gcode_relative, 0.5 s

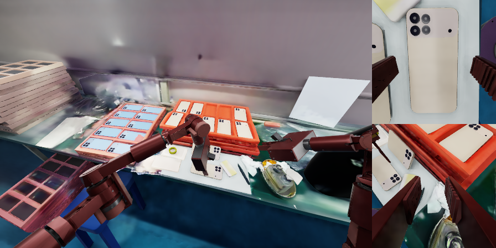R 593 -348 197, 57 37 -73, 55 -84 0, 27. L 584 -107 54, -9 -30 -95, -96 28 0, 84. Base. Camera 219 0 646, 76 0 -64, 0 -100 0

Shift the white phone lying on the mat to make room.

T1 G91 G1 X0.0 Y0.0 Z0.0 A0.0 B0.0 C0.0 S27.7
T2 G91 G1 X1.1 Y-2.5 Z-25.1 A0.1 B-0.3 C0.1 S91.7
